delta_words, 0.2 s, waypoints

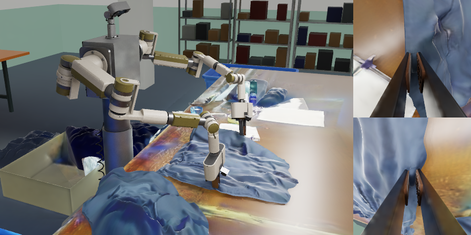R 170 839 1461, 10 97 23, -44 25 -86, 10. L 362 803 1952, 3 93 -36, -76 -21 -62, 9. Camera 883, 0 34 94, 100 0 0

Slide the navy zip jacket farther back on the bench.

R right 12 near 29 cw 1 close 10 L right 22 down 7 near 35 tipnear 1 cw 1 tipright 1 close 9
